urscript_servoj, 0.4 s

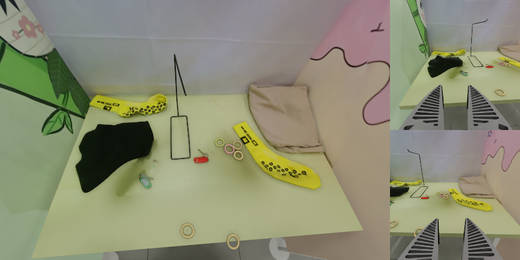R joints -102 -2 4 -130 3 -12 5, 418 -244 150, 91 5 -41, 5 -100 0, 57. L joints 102 1 -5 -130 -2 12 -6, 419 245 151, 91 -5 -41, -5 -100 0, 56. Base. Head 0 33. Camera 530 46 586, 53 -8 -85, -5 -100 6
servoj([-1.7799, -0.0398, 0.0770, -2.2741, 0.0481, -0.2177, 0.0841]) # right
rq_move(134) # right
servoj([1.7766, 0.0254, -0.0827, -2.2725, -0.0415, 0.2170, -0.0992]) # left
rq_move(136) # left
set_base([0.000, 0.000, 0.0000])
set_head([0.0000, 0.5743])

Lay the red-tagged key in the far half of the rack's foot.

rq_move(132) # right
rq_move(133) # left
set_base([0.020, 0.001, 0.0000])
